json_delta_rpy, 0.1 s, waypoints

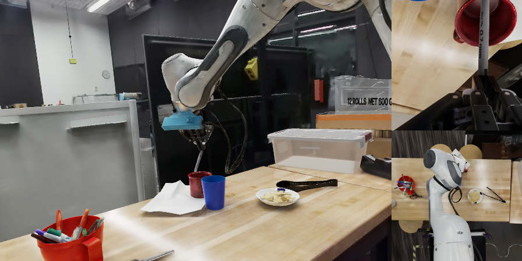R 688 -77 189, 19 -44 -88, 92 40 0, 11. Camera -32 532 350, 77 -63 -11, -64 -77 -7

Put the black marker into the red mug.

{"arm": {"position": {"x": 12.3, "y": -1.1, "z": 8.2}, "rotation": {"roll": -1.2, "pitch": -0.2, "yaw": 1.1}, "grip": 0.00}}
